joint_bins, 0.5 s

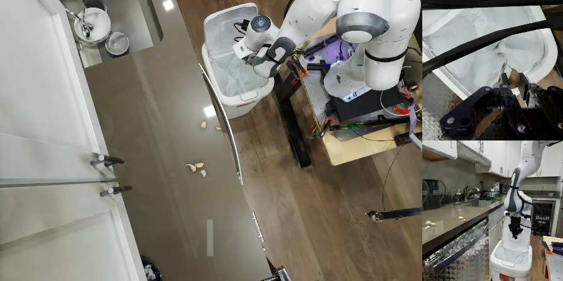R joints -23 22 -7 -150 22 171 -105, 339 -227 -181, -1 1 -100, -82 57 2, 20. Camera 668 222 1149, -4 -11 -99, -95 30 0

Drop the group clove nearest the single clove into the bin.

124 128 131 128 129 128 124 119
